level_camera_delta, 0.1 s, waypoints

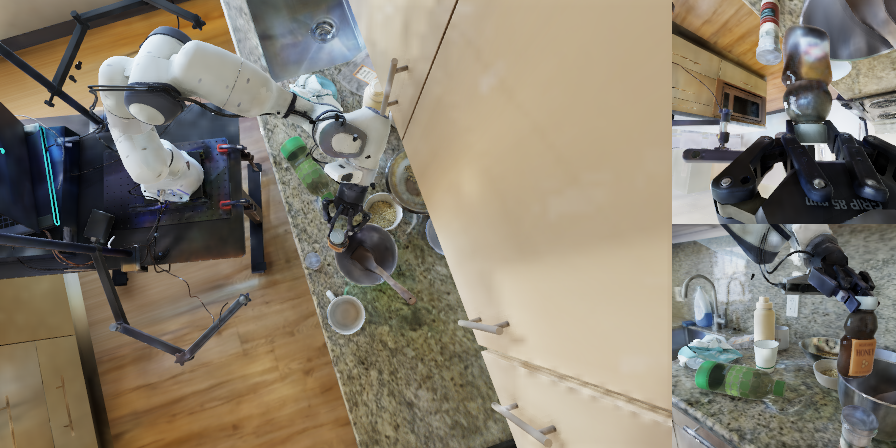R -7 1091 167, -29 57 -77, 94 0 -35, 38. Camera 1372, -1 98 18, 100 1 0

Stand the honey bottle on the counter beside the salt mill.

R461493516500508498462
